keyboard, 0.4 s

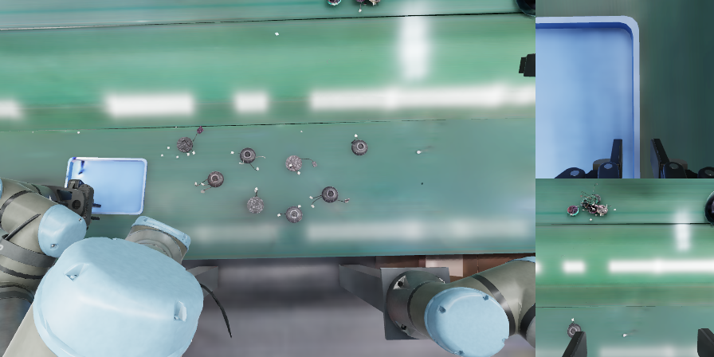R 390 437 245, 0 88 48, 100 -2 3, 88. L -446 830 77, 10 99 0, -2 0 -100, 26. Camera 862, -2 98 19, 100 2 0

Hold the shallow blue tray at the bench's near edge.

L> f8 x3
